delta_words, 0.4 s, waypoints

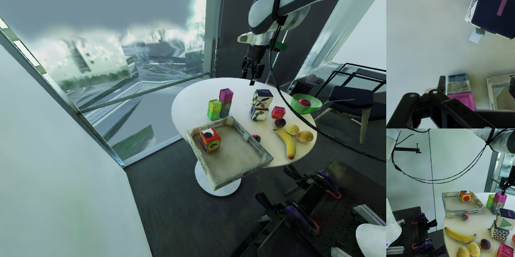R 284 300 632, 2 100 -1, 20 -1 -98, 80. Camera 516, -1 72 69, 100 1 0

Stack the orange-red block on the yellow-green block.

R right 176 down 12 near 30 tipaway 1 cw 22 open 1
